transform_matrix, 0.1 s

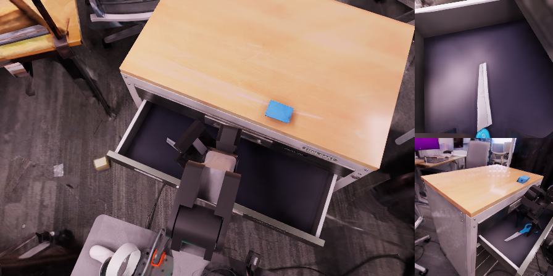R 381 156 -187, 12 68 -72, 98 -19 -2, 72. Camera 148 1 763, 31 16 -94, 45 -89 0
matrix: 0.147 0.982 0.116 0.381 0.706 -0.186 0.683 0.156 0.693 -0.019 -0.721 -0.187; gripper: 0.072

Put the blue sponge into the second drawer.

matrix: 0.176 0.981 0.085 0.367 0.726 -0.188 0.661 0.150 0.665 -0.054 -0.745 -0.145
